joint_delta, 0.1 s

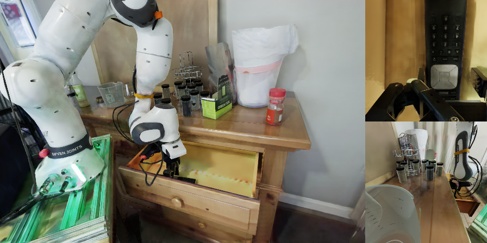R joints 3 46 -4 -153 -3 197 39, 319 -15 -223, -2 -2 -100, 58 81 -3, 63. Camera 219 -596 352, 25 86 -45, 94 -32 -10

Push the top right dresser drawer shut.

R504337485411496428488501
